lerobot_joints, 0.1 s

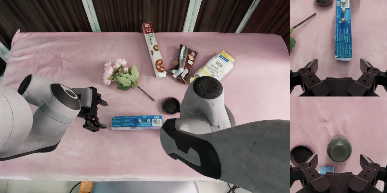R joints 5 -10 8 -165 3 155 55, 342 -178 108, 0 0 -100, -100 -1 0, 85. L joints -9 4 1 -152 -61 145 91, 398 134 95, 2 -50 -87, -100 -1 -2, 85. Camera 128 -33 872, 41 1 -91, -3 -100 -2
{"right_j1.pos": 4.8, "right_j2.pos": -9.8, "right_j3.pos": 7.7, "right_j4.pos": -165.2, "right_j5.pos": 2.6, "right_j6.pos": 155.5, "right_j7.pos": 54.8, "right_grip.pos": 100, "left_j1.pos": -8.5, "left_j2.pos": 3.7, "left_j3.pos": 0.9, "left_j4.pos": -152.0, "left_j5.pos": -60.6, "left_j6.pos": 145.4, "left_j7.pos": 91.2, "left_grip.pos": 100}

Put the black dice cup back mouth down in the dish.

{"right_j1.pos": 4.8, "right_j2.pos": -9.8, "right_j3.pos": 7.7, "right_j4.pos": -165.2, "right_j5.pos": 2.6, "right_j6.pos": 155.5, "right_j7.pos": 54.8, "right_grip.pos": 100, "left_j1.pos": -7.9, "left_j2.pos": -0.7, "left_j3.pos": 1.7, "left_j4.pos": -154.4, "left_j5.pos": -56.3, "left_j6.pos": 143.1, "left_j7.pos": 87.3, "left_grip.pos": 100}
